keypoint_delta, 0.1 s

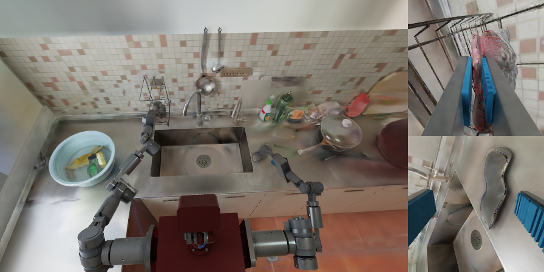R 410 1117 610, -24 50 83, 46 81 -36, 74. L -296 1016 835, -3 48 87, 23 -85 48, 8. Camera 1413, 1 83 56, 100 -1 0

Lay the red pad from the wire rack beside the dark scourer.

R500500500500500500500500500 L496484506503524489501507495
